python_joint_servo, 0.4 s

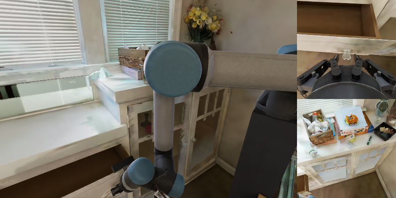R joints -137 -3 94 -204 -116 45, 417 421 11, 55 -8 -83, -14 -99 0, 54. Camera -3 688 637, 64 -67 -38, -72 -70 0
arm.servo_j([-2.399, -0.051, 1.644, -3.564, -2.016, 0.794])
arm.gripper.move(0.054)

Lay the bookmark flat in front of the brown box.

arm.servo_j([-2.404, -0.181, 1.789, -3.579, -2.004, 0.777])
